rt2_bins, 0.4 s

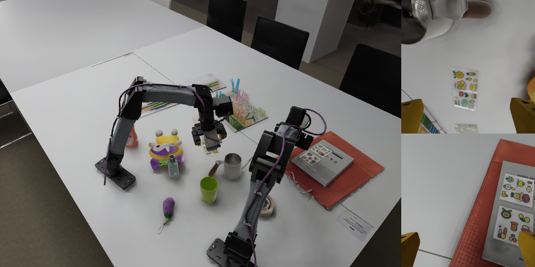R 562 -235 133, 73 3 -68, 4 -100 0, 92. L 309 32 143, 14 -4 -99, -77 63 -14, 80. Camera -357 -445 956, 57 45 -69, 62 -78 0

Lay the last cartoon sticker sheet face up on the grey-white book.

0 127 130 129 128 128 129 0 93 114 136 130 126 131 53
